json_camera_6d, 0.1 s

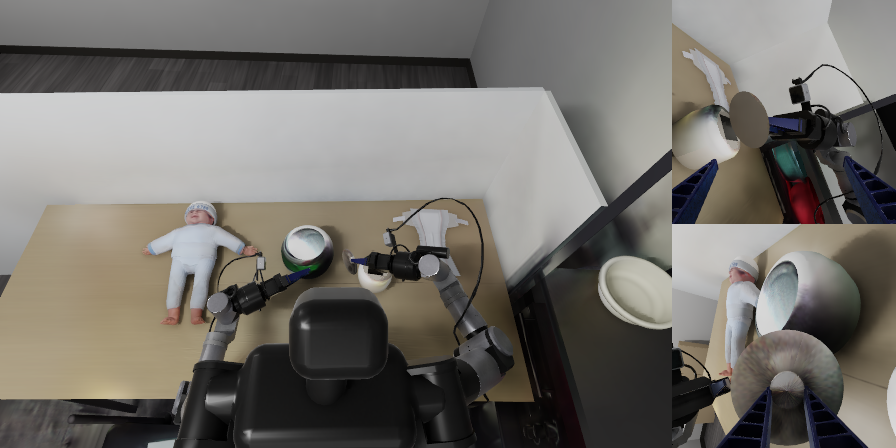R 67 127 1215, -81 -10 57, 53 25 81, 26. L -96 154 1143, 87 -45 22, 12 -23 -97, 102. Camera 1284, 0 -54 -84
{"right": {"position": [0.067, 0.127, 1.215], "rotation": [0.226, -0.962, 0.152, 0.535, 0.253, 0.806], "gripper": 0.026}, "left": {"position": [-0.096, 0.154, 1.143], "rotation": [-0.484, -0.864, 0.141, 0.123, -0.226, -0.966], "gripper": 0.102}}

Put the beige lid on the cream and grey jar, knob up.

{"right": {"position": [0.074, 0.127, 1.219], "rotation": [0.139, -0.986, 0.095, 0.640, 0.163, 0.751], "gripper": 0.012}, "left": {"position": [-0.096, 0.154, 1.143], "rotation": [-0.483, -0.864, 0.140, 0.124, -0.225, -0.966], "gripper": 0.103}}
